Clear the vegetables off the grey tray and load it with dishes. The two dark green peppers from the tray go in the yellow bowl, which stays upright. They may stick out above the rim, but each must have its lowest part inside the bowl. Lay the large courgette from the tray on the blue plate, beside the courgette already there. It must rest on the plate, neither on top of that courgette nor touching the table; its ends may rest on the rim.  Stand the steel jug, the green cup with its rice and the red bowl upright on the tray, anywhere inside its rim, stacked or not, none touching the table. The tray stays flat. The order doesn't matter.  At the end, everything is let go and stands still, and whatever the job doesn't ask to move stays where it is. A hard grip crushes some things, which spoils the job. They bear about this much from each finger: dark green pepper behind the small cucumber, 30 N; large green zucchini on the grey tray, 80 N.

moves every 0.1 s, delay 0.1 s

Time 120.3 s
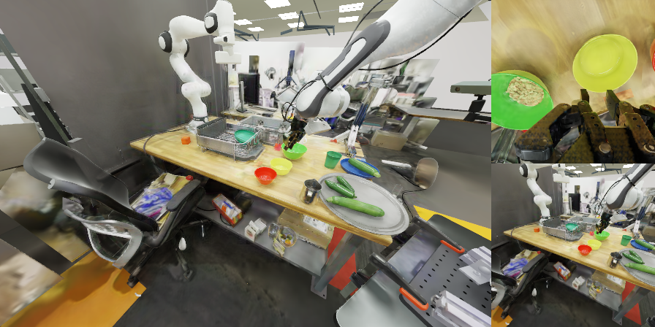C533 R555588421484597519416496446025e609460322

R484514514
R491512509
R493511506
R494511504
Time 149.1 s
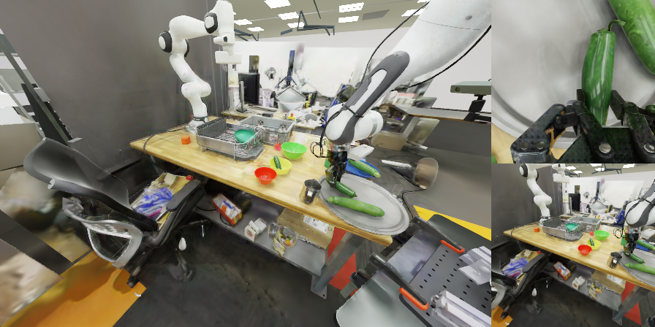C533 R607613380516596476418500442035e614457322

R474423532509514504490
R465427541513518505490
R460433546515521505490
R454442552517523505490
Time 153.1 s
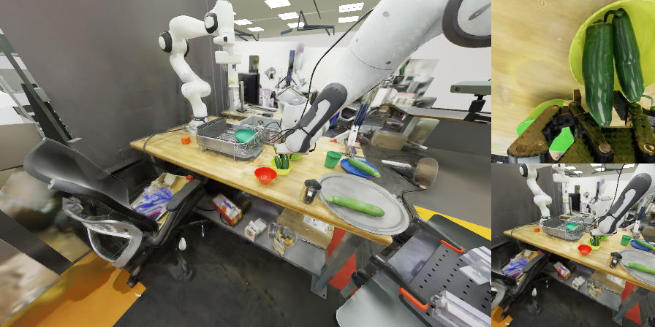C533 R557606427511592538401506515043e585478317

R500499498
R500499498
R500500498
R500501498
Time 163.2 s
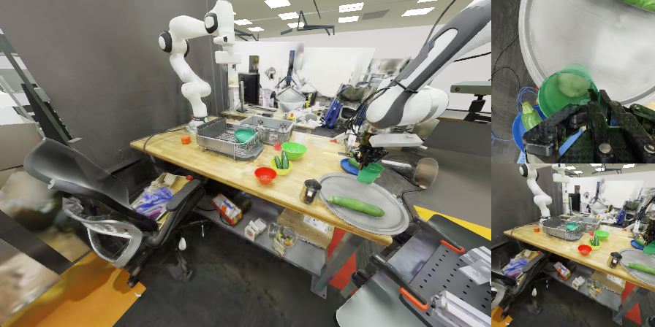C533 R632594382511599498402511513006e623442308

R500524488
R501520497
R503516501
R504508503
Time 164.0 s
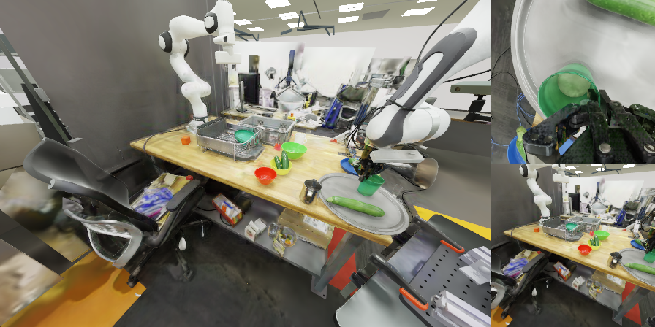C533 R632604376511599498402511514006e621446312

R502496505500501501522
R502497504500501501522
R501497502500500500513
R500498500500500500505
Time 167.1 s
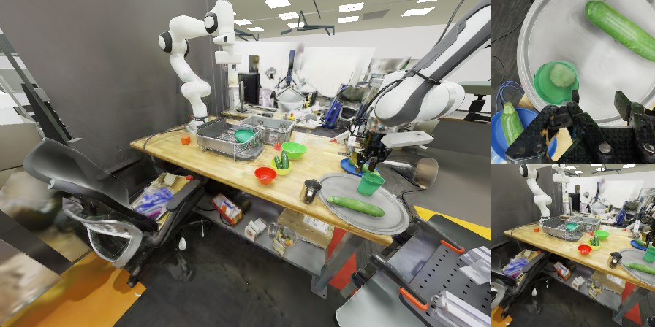C533 R624590372509599493402508483052e626437299

R476497474491456500508
R477498475491456498500
R477499475491456498500
R475500474492456497500
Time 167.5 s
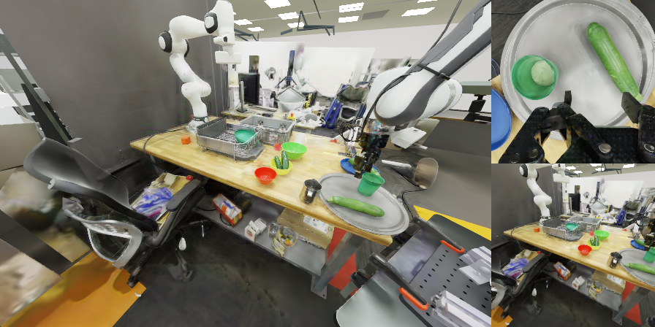C533 R617589364514598488418504443064e626436296

R473501473492456496500
R475501475494464496500
R478501478496472497500
R487500486498482499500
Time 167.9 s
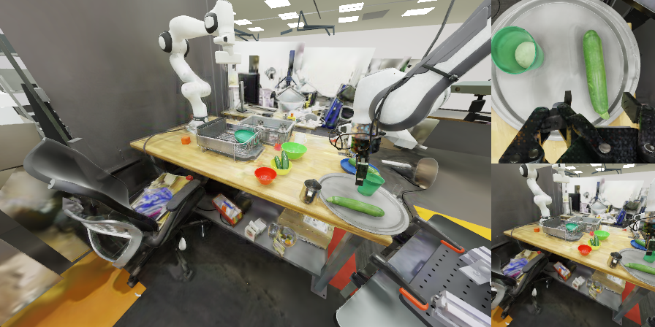C533 R608589356523596486447501415064e624436294

R495499493499489500500
R501499498500494500500
R502498499501496500500
R502499500501497500500
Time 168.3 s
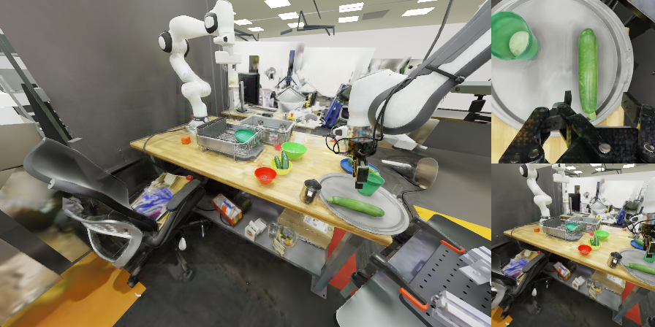C533 R606590354525596487456500410064e623436294

R502499499
hold
hold
hold
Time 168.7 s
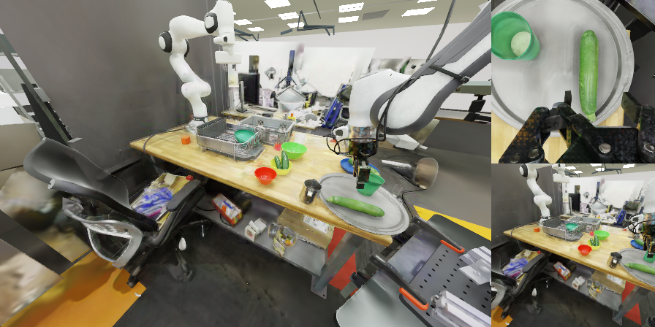C533 R606589353526596488457500409064e624435293

hold
R499501502
R499501502
R499501502
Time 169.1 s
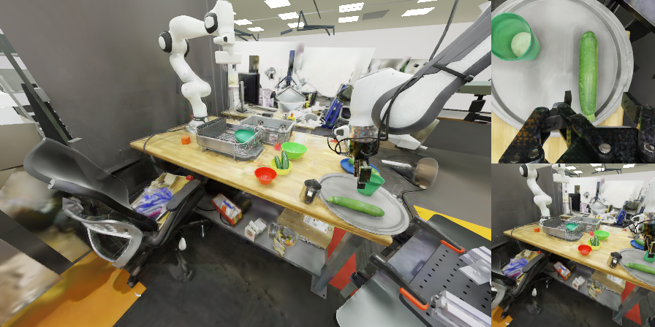C533 R607589353526596488458500409064e624435293

R498501502
R499501502
R499501501
hold
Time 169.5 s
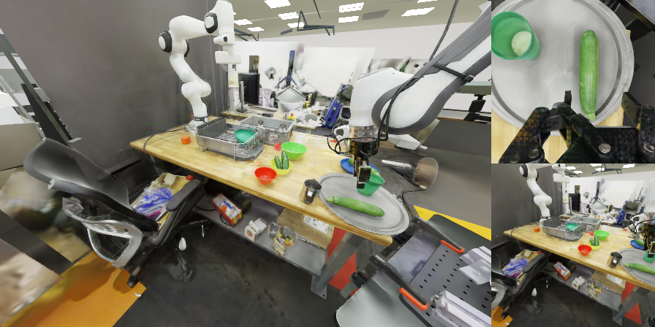C533 R606589354525596488458500409064e624435293

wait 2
R502508499
R503514498
R507529497
R510542496499499500500
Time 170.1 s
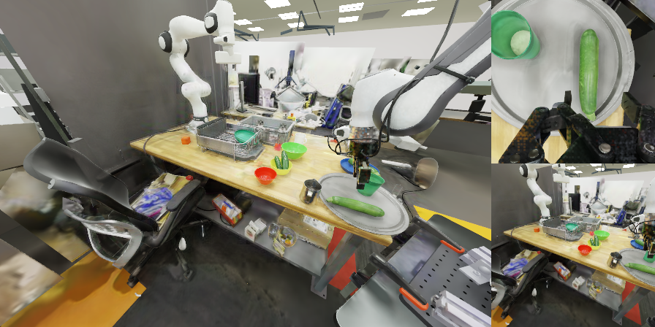C533 R606590353525596489458500409064e624436294

R512551495
R513555495
R512552496
R510547498
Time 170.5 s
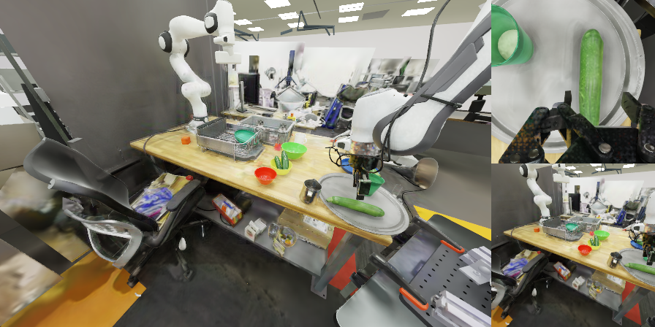C533 R610602351524596489459500409064e618440301

R508539499
R506533501
R503526504
R502521505
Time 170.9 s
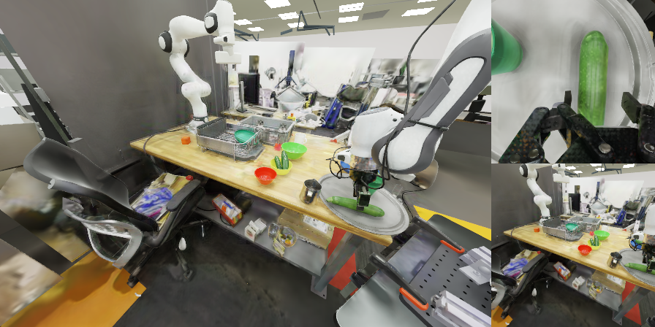C533 R613612349525596489459500409064e613446308

R500515506
R500510506
R499507506
R499506506
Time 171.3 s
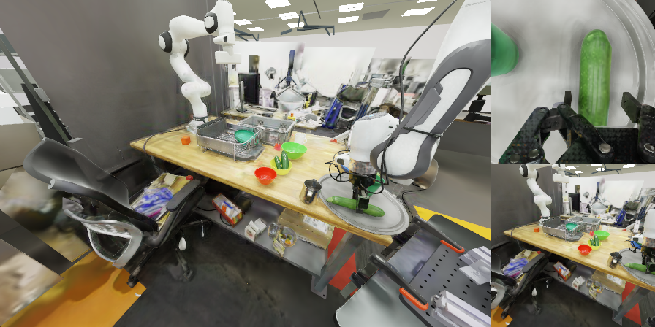C533 R613615349525596489459500409064e612448311

R499506506500500499460
R499506506500500499460
R500506505500500499460
R500505503500500499460
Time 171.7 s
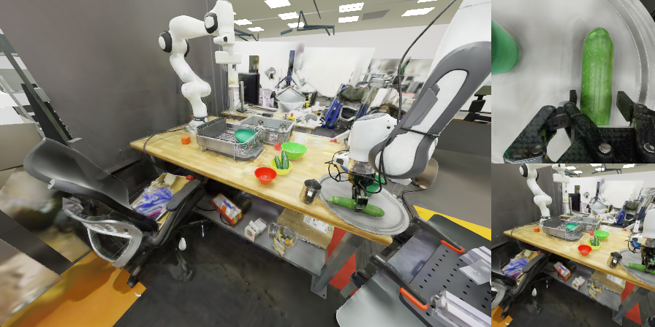C533 R613616350525596489459500409048e611449311

R500503502500500499460
R500502501500500499461
R500502501500500499461
R500502501500500499461
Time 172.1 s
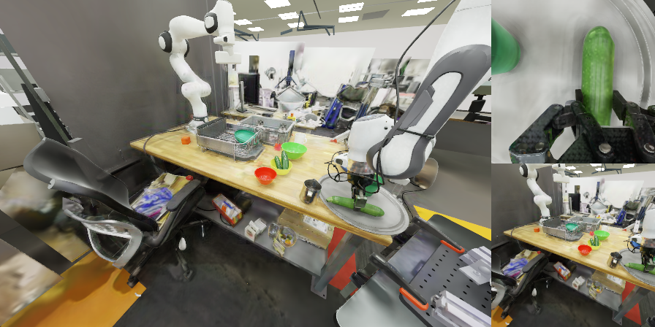C533 R613616350525596489459500409039e611449311

R500502501
R500502501
R500493501
R500485501
R501464504500502500490
R503443506500504500490
R511427520500510501490
R519417531501514502490
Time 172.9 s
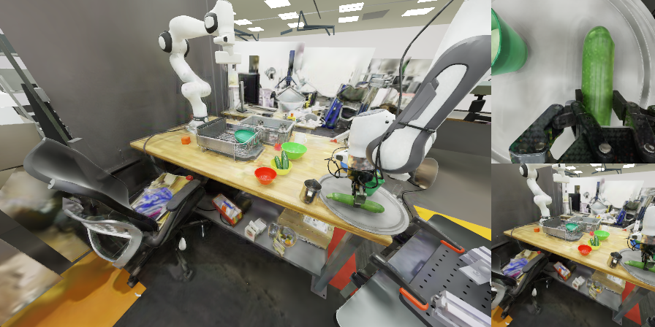C533 R613611353525596489457500410039e614447309

R527423545501519504490
R535434554501523504490
R540450561501526504490
R542463566501527504490
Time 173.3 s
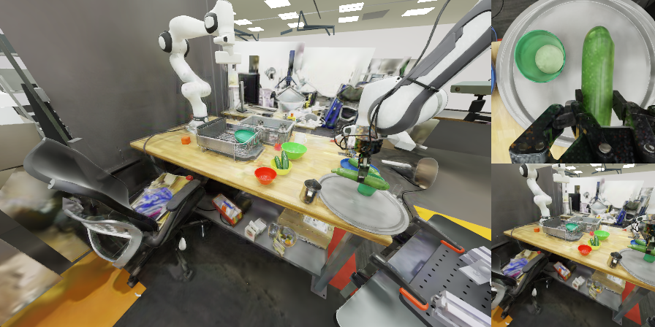C533 R620592368519597488440501420039e624439302

R541475569501528504490
R540484572501529503490
R540494574501528502490
R540501576501528501490
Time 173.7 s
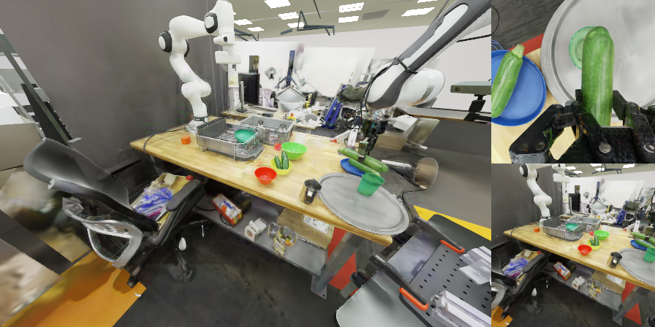C533 R632584390509599488419500441039e628441307

R539510577501527500490
R539515577500526500490
R533522568500522500490
R528528560499519500490
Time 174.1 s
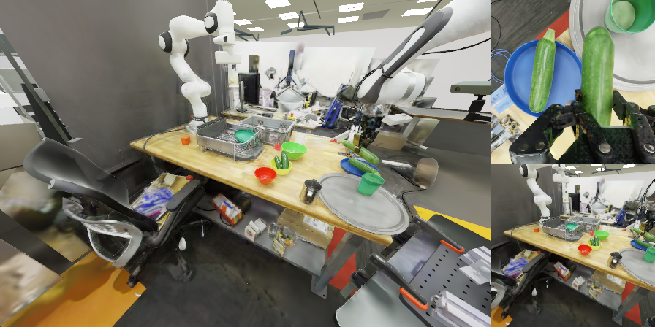C533 R644586412504600491407500463039e628451321

R517528541499514500490
R509526526498510500490
R502514514498507500490
R499503507498505500490
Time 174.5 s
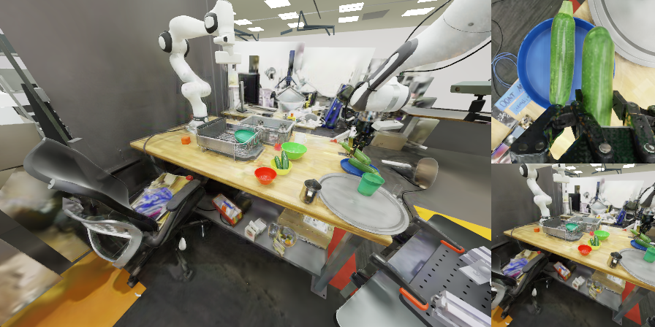C533 R650597424503600491403500474039e629463332

R498494504498504500490
R498490502498504501490
R499489500498503501490
R499490498498503501490
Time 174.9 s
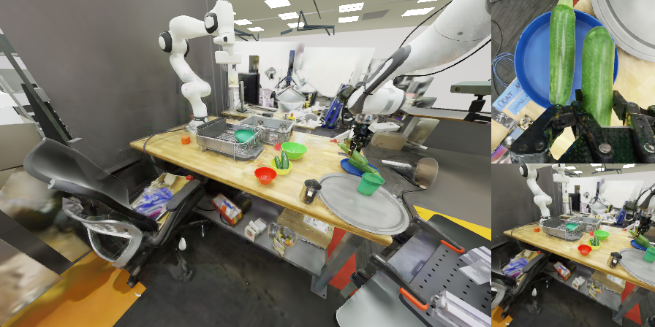C533 R650598426503600491403501475039e628466334

R500492498498503500490
R500494497
R500495497
R500496497
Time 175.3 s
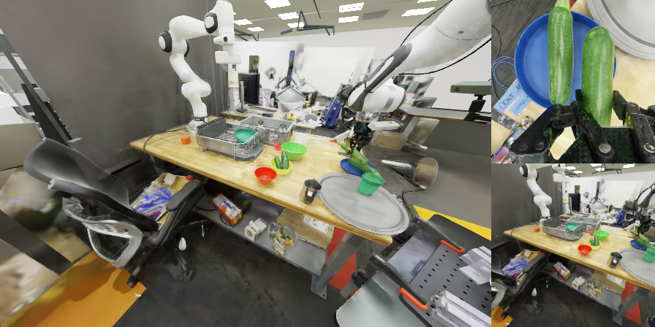C533 R650597426502599490402500478039e629466334

R500497497
R501498497
R501499497
R501499497
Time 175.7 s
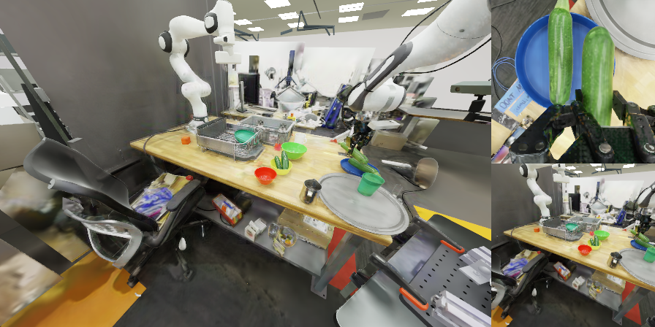C533 R650596426502599489402500478039e629466334

R500500497
R500500497
R499500497
R500500498
hold
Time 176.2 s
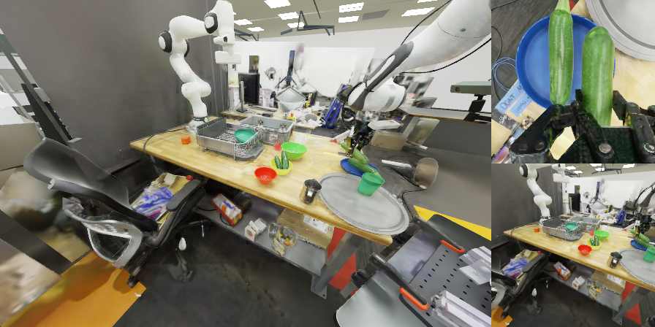C533 R650596426502599489402500478039e629465334

hold
hold
R501508500501498500490
R502516500501497500490
R502530500501495500490
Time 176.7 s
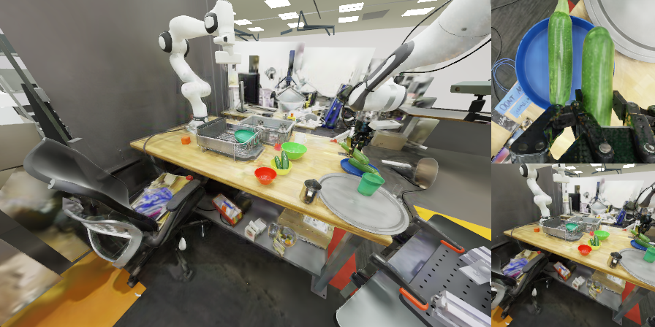C533 R650596425502599489402500478039e629465334

R504542502501494500490
R505547505502494499490
R506548507502496499490
R505539509502497499490
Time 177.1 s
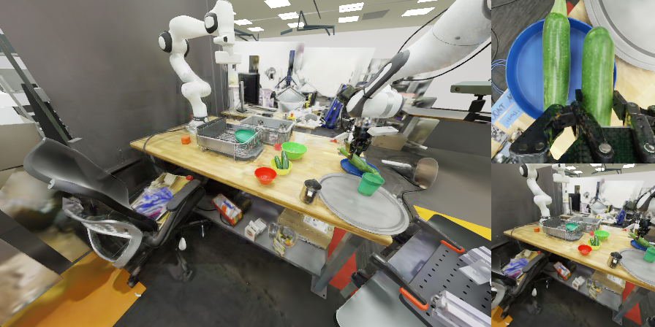C533 R649605422502599487403499476039e630468335

R504530511502497500490
R504520514503497500490
R503513515503498500490
R503512514503498501490
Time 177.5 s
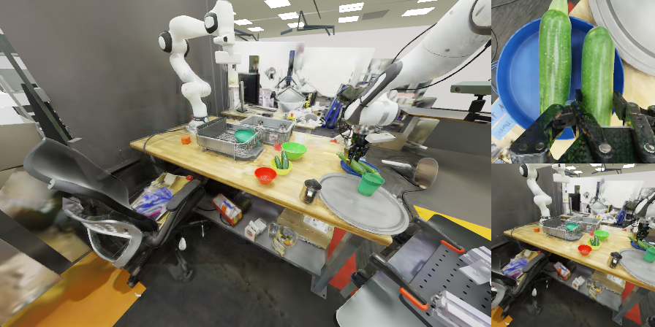C533 R650611421503599487403500475039e630472337

R503511513503498501490
R503511513503498501514
R503511513503498500509
R502510512502499500509
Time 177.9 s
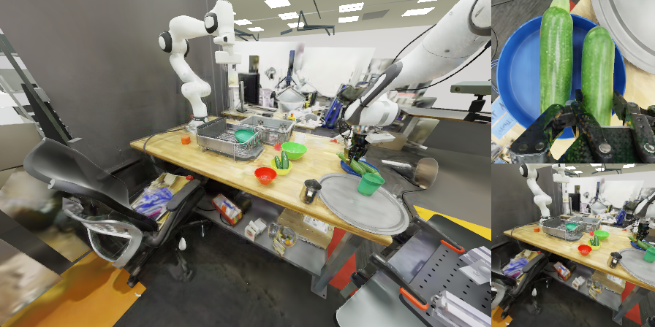C533 R650611422503599488403500474041e630472338

R501508509
R501506505
R501503502
R502501499
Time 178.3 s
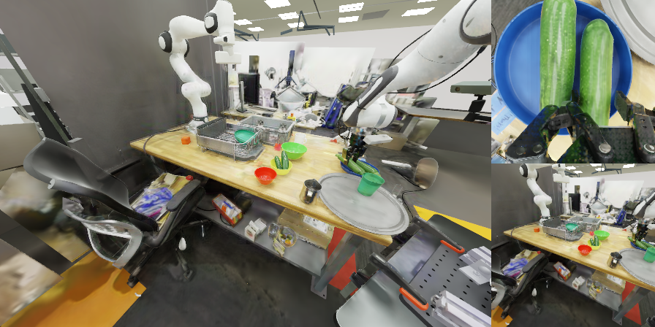C533 R650613425503599490404500473048e630475339

R502500498
R502500498
R502500498
R502500498
R502500498
R501500498
R501500498
R500500498
R500500498
R500500498
R500492498
R499483499
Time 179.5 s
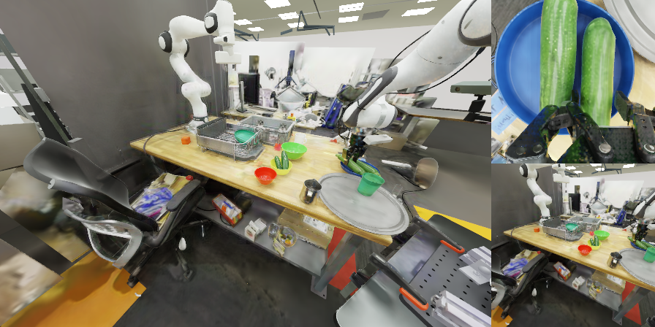C533 R651614425503599490404500473048e630475339

R497463499
R494443499
R480426490498501501488
R468415479497502501488
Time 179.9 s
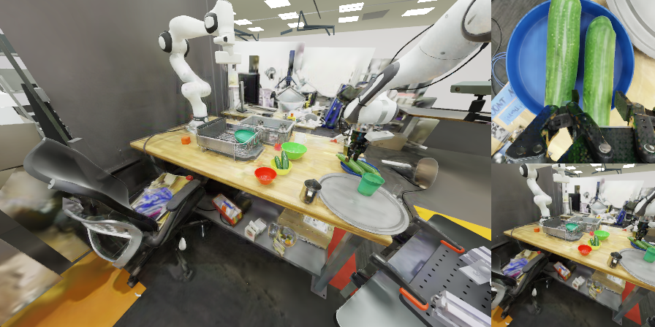C533 R651607427504600491404501473046e629472337

R452421463497503501490
R441431451497504500500
R433447440496505500500
R430458434496505500500
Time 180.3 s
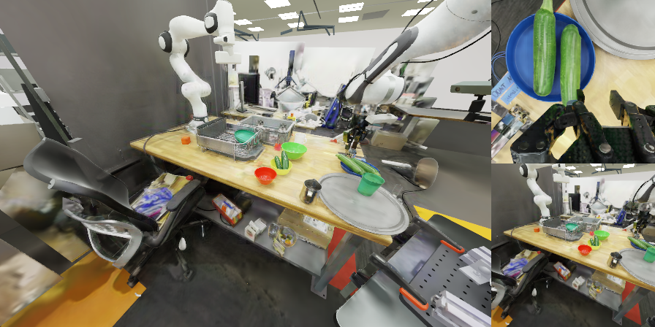C533 R639587423503600491403500474035e625459327

R431468432496506499500
R433473431496506499500
R434478432497506499500
R434481434497506499500
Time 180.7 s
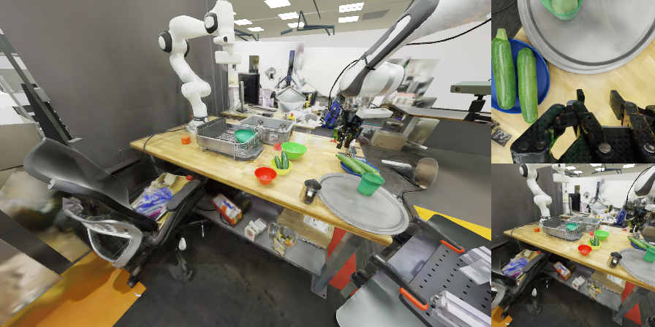C533 R617580407502599487402500478035e620449315

R434485436498506499500
R434489438499506499500
R434493440499505499500
R434496442500505499500
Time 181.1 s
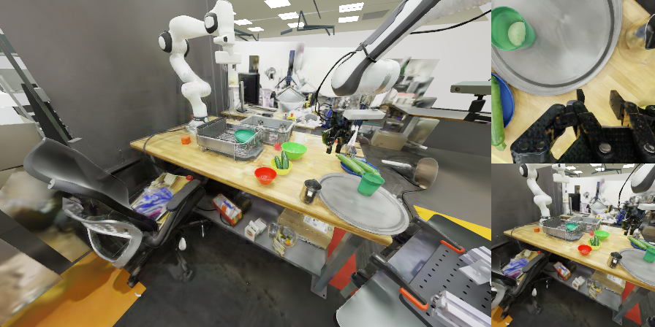C533 R596579390502599483401499483035e617444306

R435499444501505499500
R436502445501505499500
R443505450501505500500
R449507456501504500500
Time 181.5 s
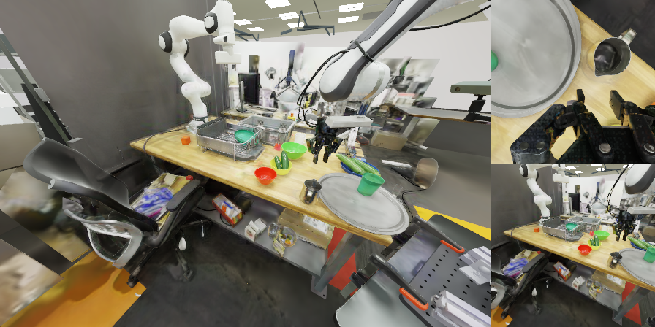C533 R576582374503598482401501486035e613442301

R464508468501504501500
R475509478501504501500
R486506488501503501500
R493503494501503501500
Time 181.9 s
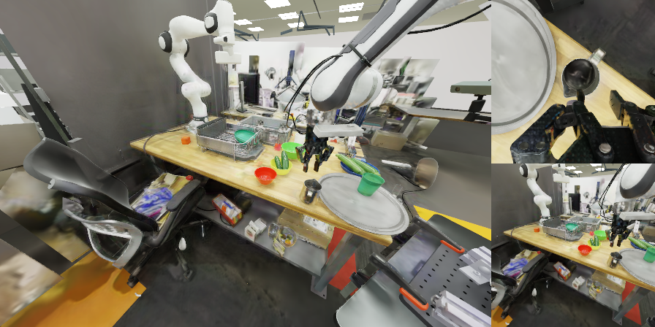C533 R565585365503598482401501488035e609442299

R495499497
R495497497
R495496497
R495496497
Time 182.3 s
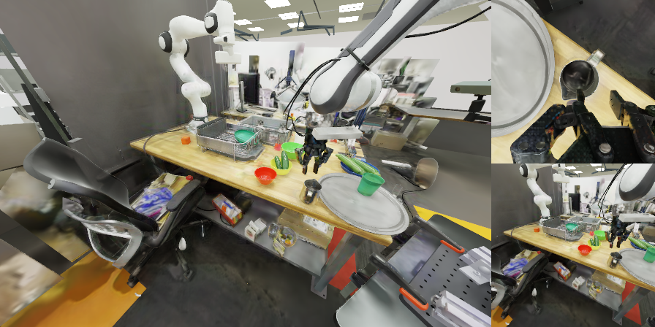C533 R564586364503598482401501488035e609443299

R496496497
R497496497
R499496497
R501496498
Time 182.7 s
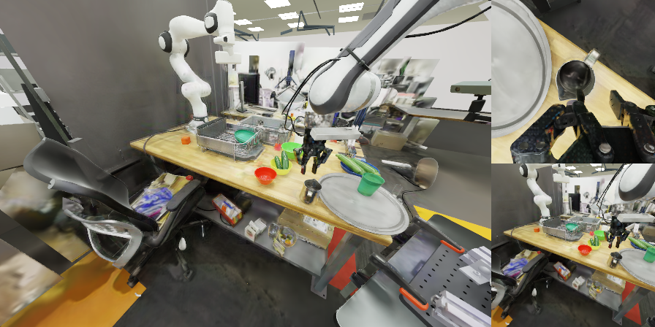C533 R563586364502598483401500490035e609443299

R502496499
R502497500
R502498500
hold
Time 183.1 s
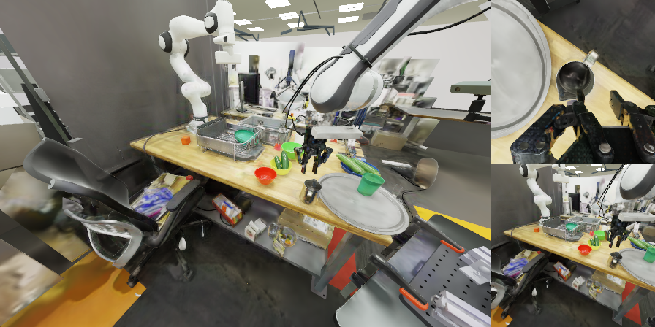C533 R563585364501598483400500491035e610442298

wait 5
R499507500
R498514499
R496527497
R495539496
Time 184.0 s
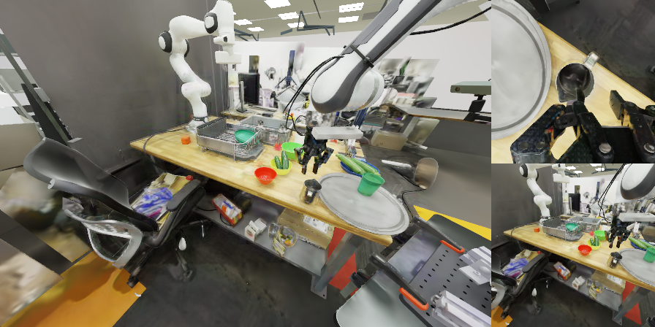C533 R563586363501598483400500490035e609442299

R495546496
R496547497
R497542499
R498535500
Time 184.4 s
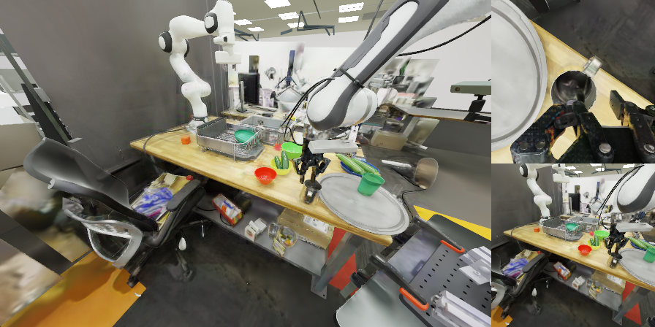C533 R562596360502599483400501490035e605446302

R498527502
R497520503
R496514504
R496510505
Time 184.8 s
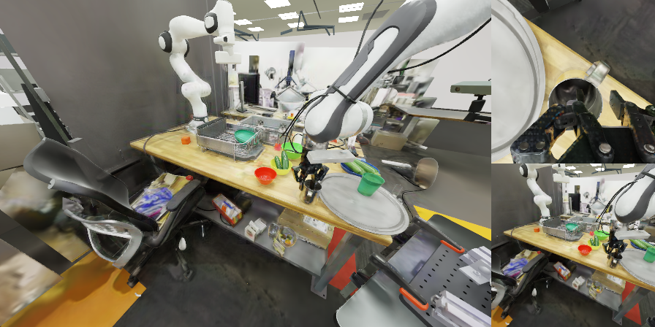C533 R563603359503598483400501491035e602449304

R495507505
R495507505
R495507505500499501464
R495507505500500501464
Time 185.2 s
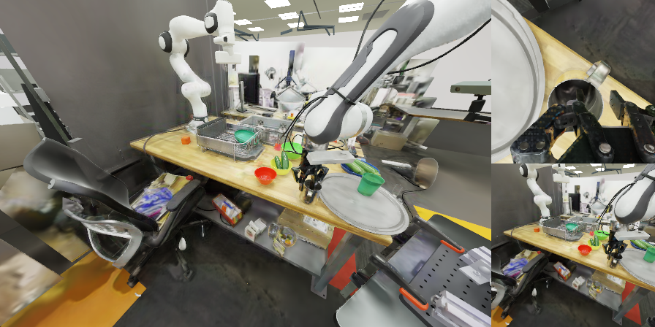C533 R563604359503599483400501490034e602450305

R496507505500500501466
R497505504500500500476
R498504503500499500485
R499501502500500500494
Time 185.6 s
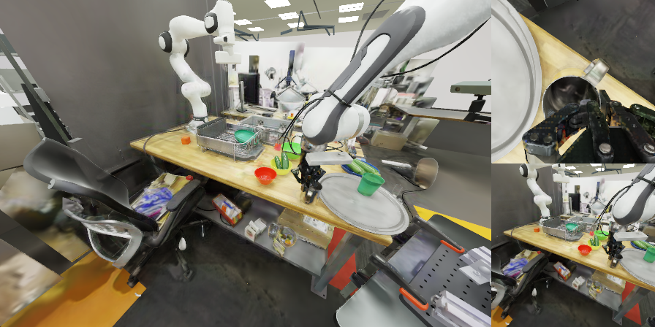C533 R562605360502599483400500490006e601451306

R501502500499500500494
R501502499499500499494
R501502499
R501502499
R501492499
R502483499
R510461496
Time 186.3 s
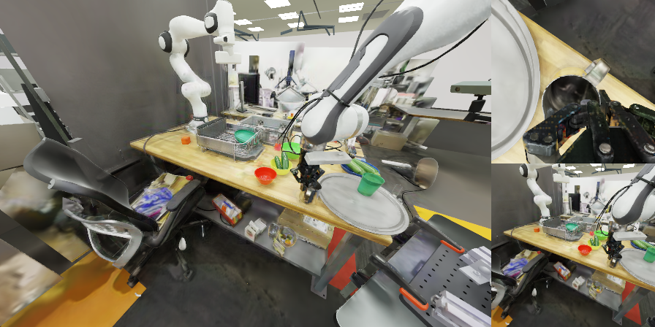C533 R561605361501599483400500490005e601451305

R519441493
R542429486
R563425476
R584439465
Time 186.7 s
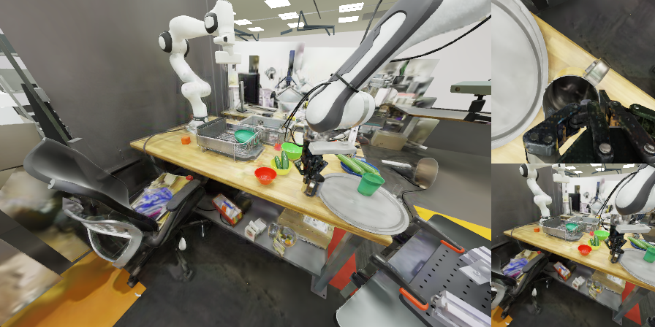C533 R565595363501599484401500490005e607446302

R595455457499500500494
R598475453
R598489453
R587504459
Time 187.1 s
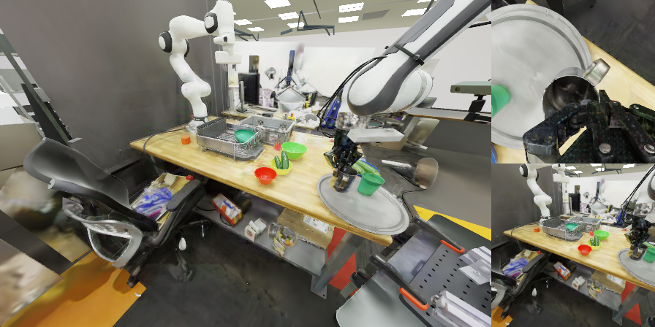C533 R591585357503598482400501491005e622436293

R576515464
R556525470
R540533476
R521535484
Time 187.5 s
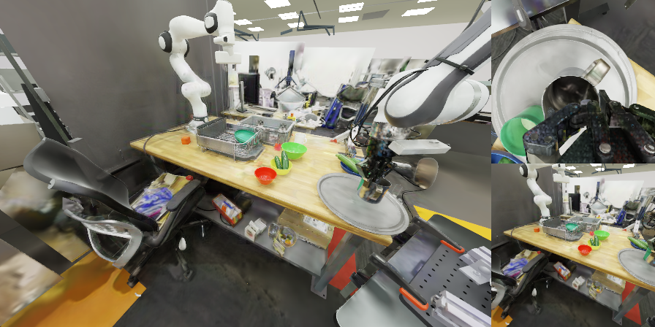C533 R614591349502598482400500491005e629434292

R510536490
R504531494
R501524497
R500513500
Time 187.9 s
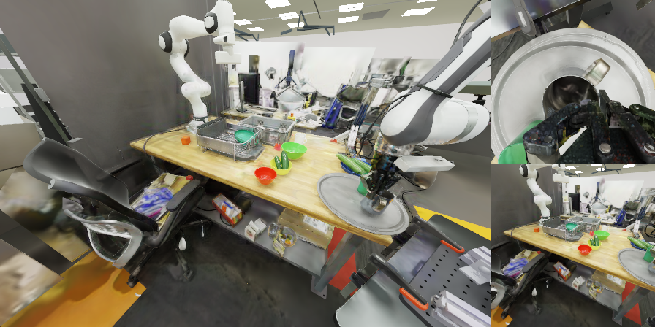C533 R618601346502598482400500490005e624437298

R499505502
R499499503
R500498501
R500498501501501501522
